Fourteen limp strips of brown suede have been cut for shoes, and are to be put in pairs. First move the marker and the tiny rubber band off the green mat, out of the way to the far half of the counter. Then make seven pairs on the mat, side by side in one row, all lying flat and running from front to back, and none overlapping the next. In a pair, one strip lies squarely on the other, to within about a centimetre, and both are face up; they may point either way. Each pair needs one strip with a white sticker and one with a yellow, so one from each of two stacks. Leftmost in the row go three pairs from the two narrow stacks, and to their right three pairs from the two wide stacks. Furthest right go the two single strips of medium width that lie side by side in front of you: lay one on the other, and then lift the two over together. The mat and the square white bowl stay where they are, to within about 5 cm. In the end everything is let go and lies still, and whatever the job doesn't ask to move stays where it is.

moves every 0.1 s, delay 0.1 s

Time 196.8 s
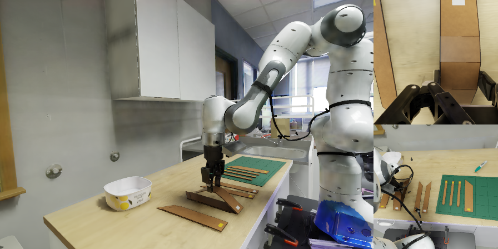C504 R526575420499600502438501421052e621442403

R536472522
R540482523
R533489517
R529490513
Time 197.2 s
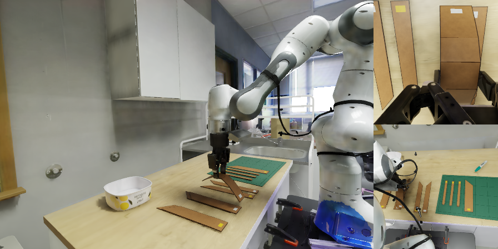C504 R533566426499600502438501421052e634441401

R525491511
R523491511
R521492512
R519493511
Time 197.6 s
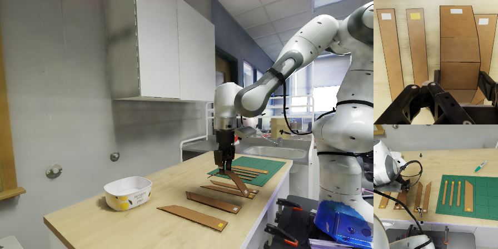C504 R539564429499600501438500422052e640442400

R517494510
R515495509
R514495509
R514495509
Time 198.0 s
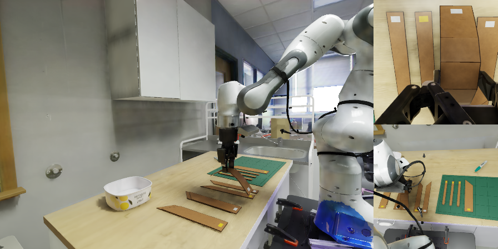C504 R542563431499600501438500422052e644442399

R513495508
R511496506
R509497505
R508498504
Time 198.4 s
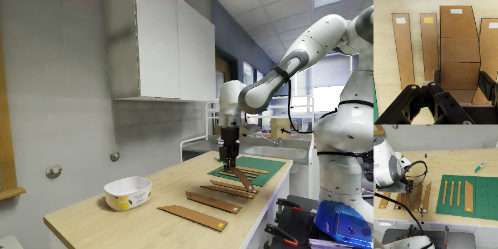C504 R544562432499600501438500422052e646443399

R507498504
R506498504
R506498504
R505498504
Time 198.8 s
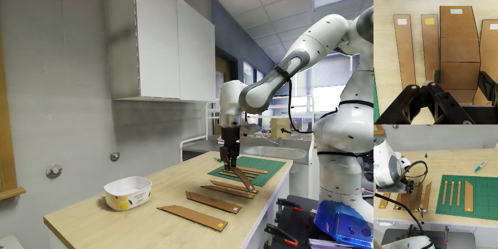C504 R545562433499600501438500421052e647443399

R503498503
hold
hold
hold
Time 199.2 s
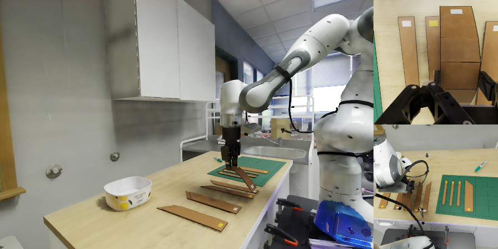C504 R546561433500600501438501422052e647443398

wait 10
R506501513
R513502526
R517502535
R521502541499501500490
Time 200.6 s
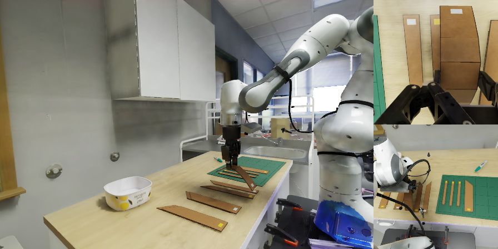C504 R548561437501600501438502421052e647443398

R523502543
R523502543
R523501543499501501490
R522501543
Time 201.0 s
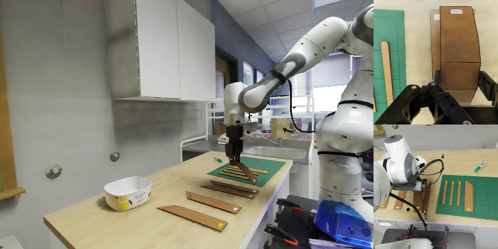C504 R554561450501600501438501422052e648443398

R521502543
R521503543500501500490
R520504544
R520504544
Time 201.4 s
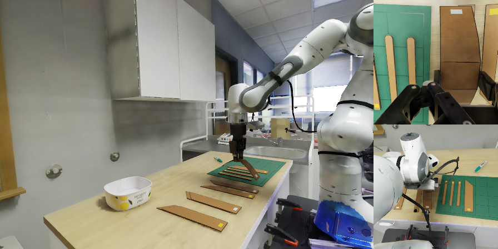C504 R562561462500600501437501423052e648443399

R519505546
R519505547
R519505547500501500490
R519505548
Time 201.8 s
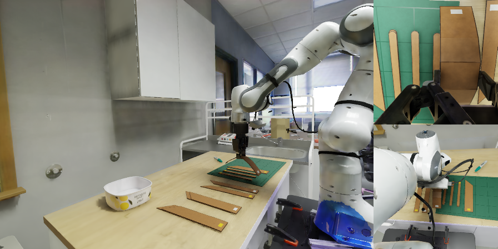C504 R569561475501600500436501423052e646443401

R519506548
R518506548
R518506549
R518506549
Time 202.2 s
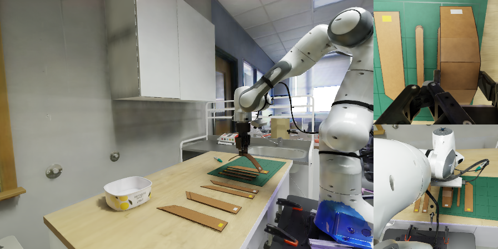C504 R576561487501600500436500423052e642442405

R518507549
R517507550
R516508550
R515508550
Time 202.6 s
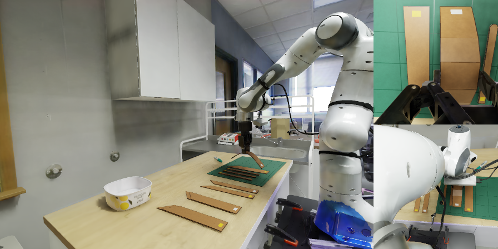C504 R583561500502600500436501423052e637442410

R514516547
R513524545
R507538534
R503547524
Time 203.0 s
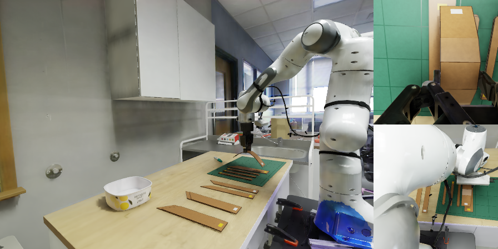C504 R589564511501600500436500423052e630442416

R499549515
R498539511
R499533509
R498528507502502501490
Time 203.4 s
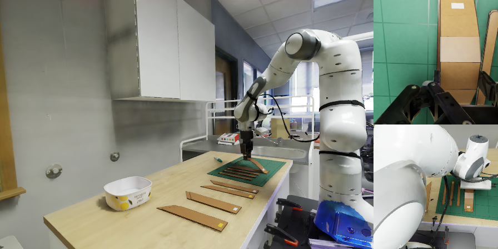C504 R590576515502600499437500423052e621444423

R497524506502502502490
R497518505502502502490
R497517504502502502490
R497515504502501502490
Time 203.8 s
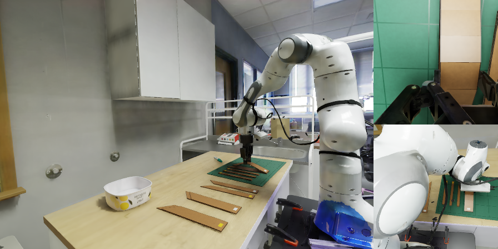C504 R590582515502600499436500423052e616446426

R498515504502501502490
R498515504502501502490
R499512504503502502490
R499512504503502501490
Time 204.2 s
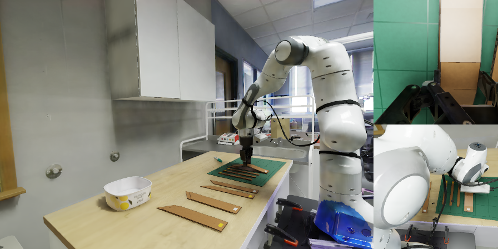C504 R589585515502600498436500423052e614447428

R499512504503502501490
R499511503502502502490
R499509503502502502490
R499507503502501502490
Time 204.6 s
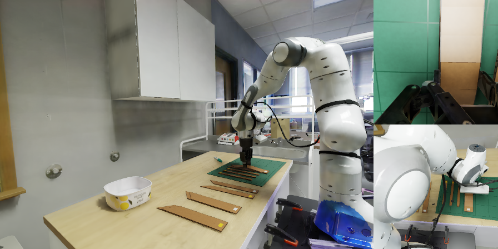C504 R589587516502600499436500423052e612448429

R499505504502501502490
R499504504503501502490
R499504504503502502490
R500504502
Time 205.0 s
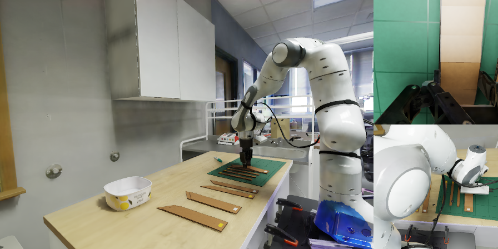C504 R589587516501600499436500423052e612448429

R500503500
R500502499
hold
hold
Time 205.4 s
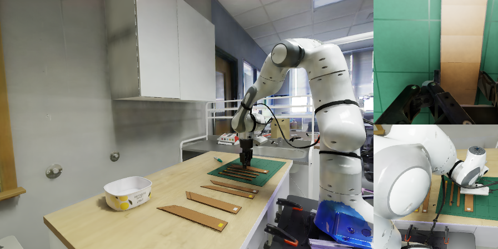C504 R589588517501600501435501424052e611448430

hold
hold
R500499499500500500524
R500499499500500500524
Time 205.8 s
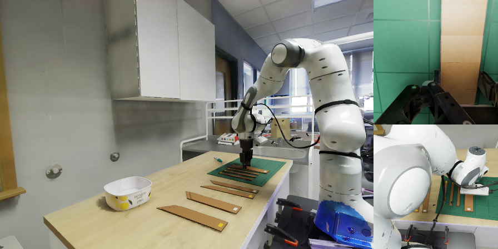C504 R589588517501600501435501424052e611448430

R500499499500500500524
R500499499500500500517
R500499499500500500509
hold
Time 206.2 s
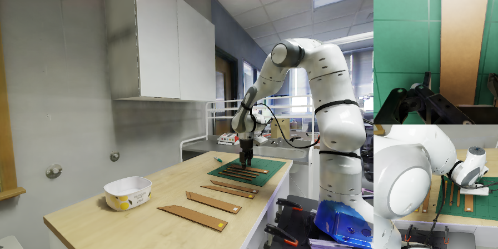C504 R589588517501600501435501424075e612448430

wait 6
R497480495
R494461491
R486457480
R480461468
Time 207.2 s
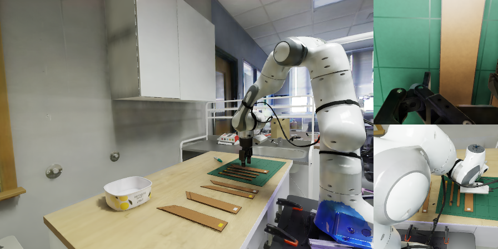C504 R588584517501600502436502423075e614447427

R476474458
R474487453
R474495453
R474498453498500499500
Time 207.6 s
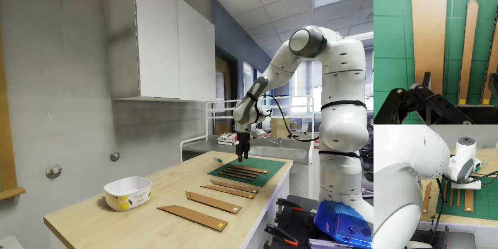C504 R580576507499600502436502423075e623443420

R474499455
R474499457
R474499458
R474499458499500499500
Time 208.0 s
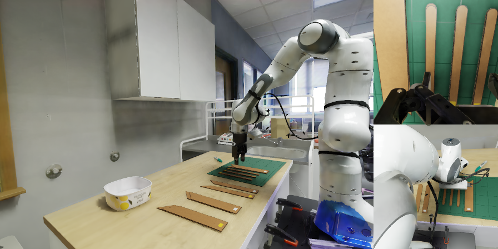C504 R571576494499600501437501422075e627442416

R475499459
R475499459
R474499460
R474499460
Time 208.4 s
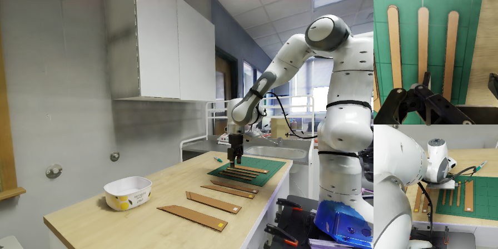C504 R563576482499600501438500421075e629442413

R474500460500500498500
R474500460
R475500461
R474500461
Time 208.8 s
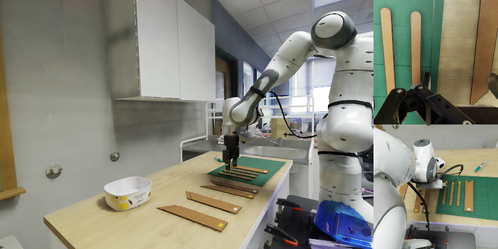C504 R554576471499600501439500421075e629441410

R474500460500500499500
R474501461
R473501460
R472501459
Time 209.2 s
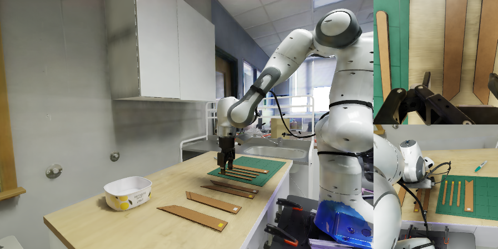C504 R546575459500600502441501419075e628441409

R472501459498501499500
R471502459
R469502459
R468503461
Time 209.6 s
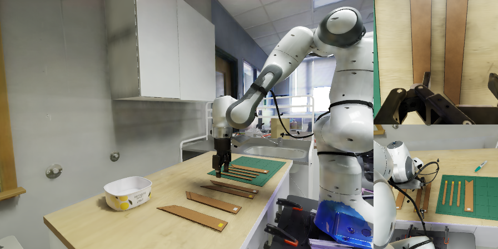C504 R539575447499600502442501419075e627441407

R466503461499501499500
R465505461
R465506462
R463507461498502498500
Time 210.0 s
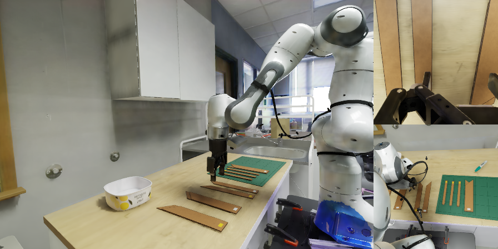C504 R531574435498600502443501418075e625441406

R462507461498502497500
R462507461498502497500
R463508460499502497500
R463508459498502497500
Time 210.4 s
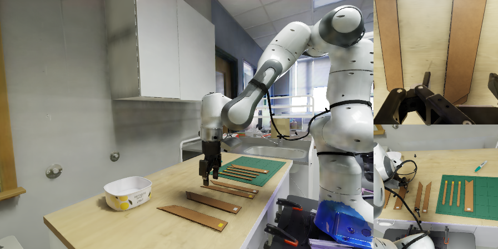C504 R522574424497600502443500418075e620442405

R464508459498502496500
R464510459498502496500
R465512459498503496500
R468514462498503495500
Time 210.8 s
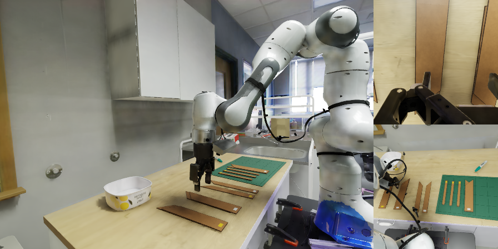C504 R513574413496600502444500417075e613443404

R472520466498503495500
R475525471499503495500
R481522480499503495500
R484526486499502496500
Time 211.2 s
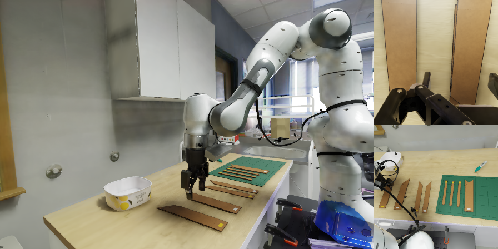C504 R506577404497600501443500418075e606445403

R487527490499502497500
R489524493500502498500
R490524494500502498500
R491522495
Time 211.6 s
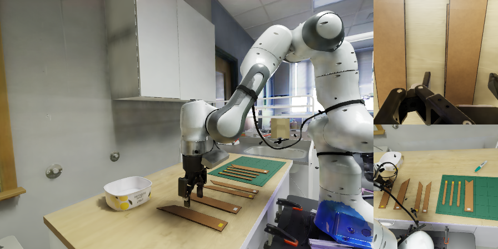C504 R505582402499600501443500418075e601446403

R492521496
R492518496
R492518497
R493517497
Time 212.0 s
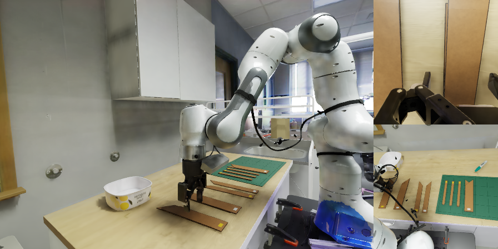C504 R504585401499600500443500418075e598447403

R493517497
R493517497
R493517498
R493514498
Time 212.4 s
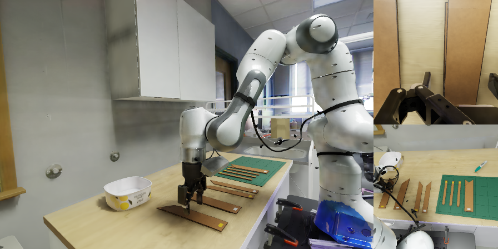C504 R504587401499600500443499418075e597448403

R493512498
R493510498
R493509498
R494509498
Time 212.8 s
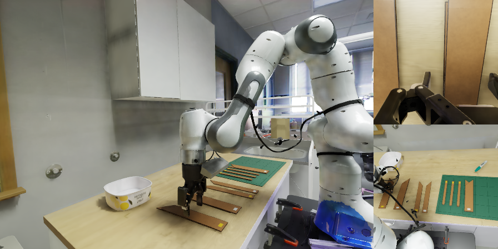C504 R504588401499600500443499418075e596449403

R495509498
R496507499
R498504501
R499501502
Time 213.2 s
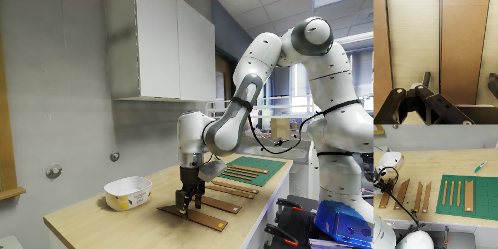C504 R503591400500600501442500418075e593450403

R501498502
R502497501
R503497500
R503498500
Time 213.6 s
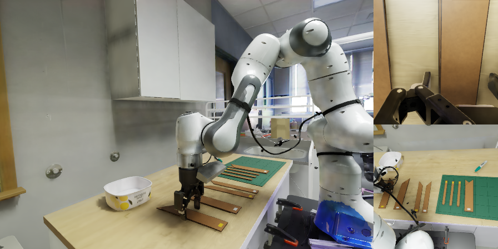C504 R502591400500600501442501419075e592450403

R503498500
R503497500
R503497500
R502497500
R502497500
R502498500
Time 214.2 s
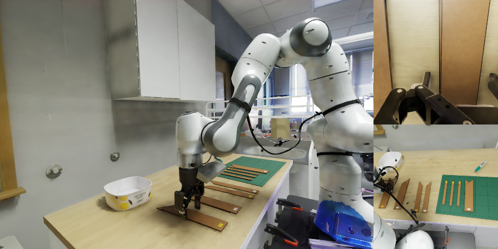C504 R502591400500600501442501419075e592450403

R502499500
hold
R501501499
R501501499
R501501499
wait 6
R500501499500500500460
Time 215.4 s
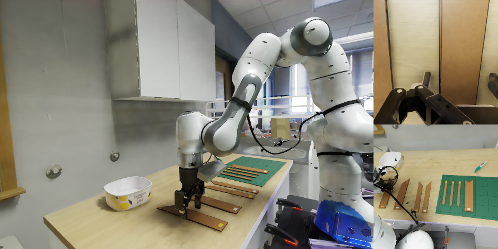C504 R502591400501600501442501419075e592450403

R500500499500500500460
R499500499500500500460
R499500500500500500460
R499500500500500500460
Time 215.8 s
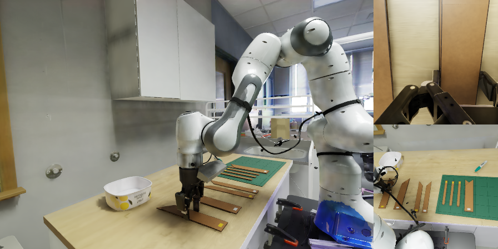C504 R503591400501600501442501418053e592450403

R499500500500500500460
R499500500500500500460
R499500500500500500460
hold
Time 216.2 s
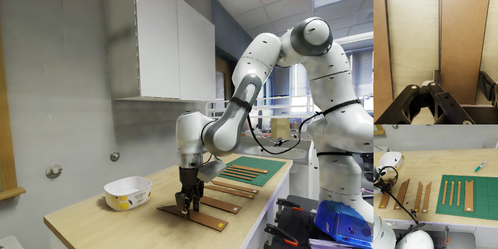C504 R503591400501600501442501418052e593450403

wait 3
R499487500
R499474500
R500454500
R501438500
R509438505
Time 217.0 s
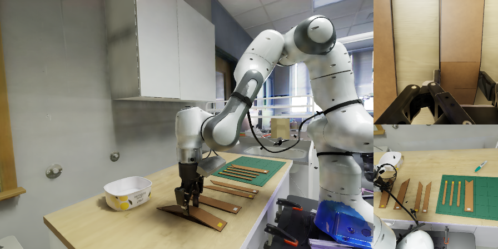C504 R502585400501600502442502419052e596448403

R517445509
R528461516
R536474522
R539484525
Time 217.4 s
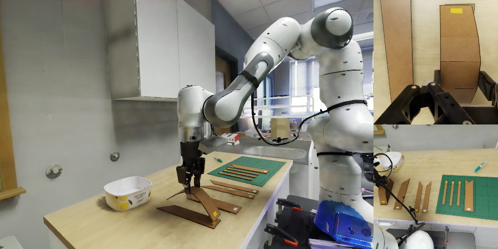C504 R505569403500600503441503419052e608444402

R532490519
R528491515497499500490
R524492511497499501490
R522492510497499501490
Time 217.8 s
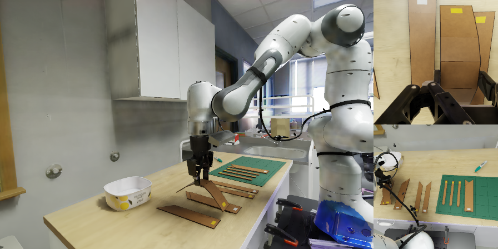C504 R513566410501600503441503419052e617442403

R520493509497499501490
R517493508497498500490
R515494506497498500490
R513495505497498500490
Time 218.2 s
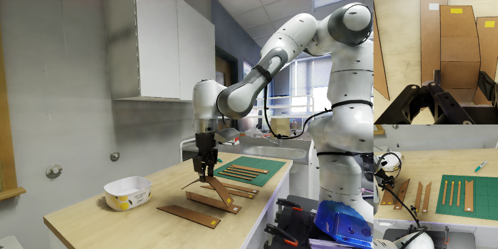C504 R518564412501600503441503419052e622441403

R512495505497499501490
R511495505497499501490
R511496505497499501490
R508496503497499500490
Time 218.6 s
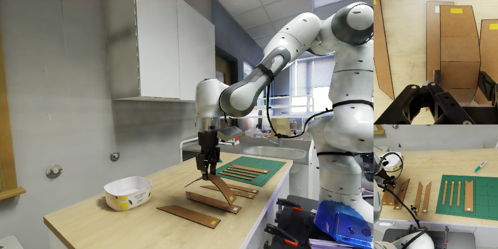C504 R521563414501600503441503419052e625441403

R506498501497498500490
R504498500497498500490
R503499500497498500490
R503499500497499500490
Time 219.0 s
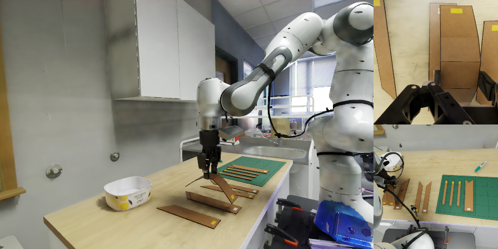C504 R522562415501600503441503419052e626441403

R503499500497499501490
R502499500
R502499500
hold
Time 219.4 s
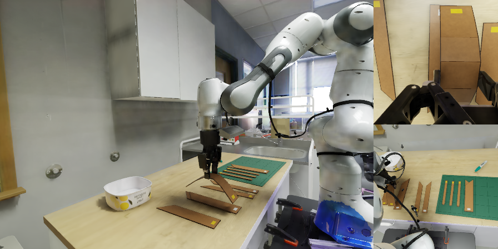C504 R522562415501600501442501419052e627441403

hold
hold
hold
hold
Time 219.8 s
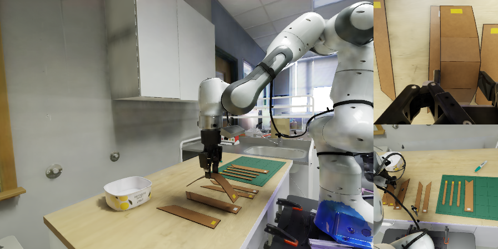C504 R523562415500600500442501419052e628441402

R498501500
R498501500
R505501511
R513501522
R521501533500501500490
R526500541
R527499542
R529499542501501501490
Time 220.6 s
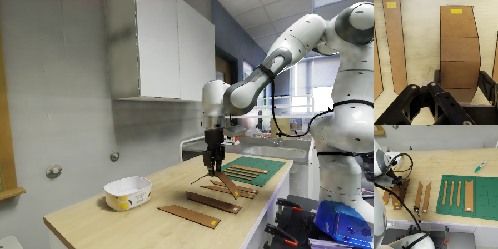C504 R528563423501600499441500419052e631441403

R529499542
R529499541
R529499542
R529499543502500500490
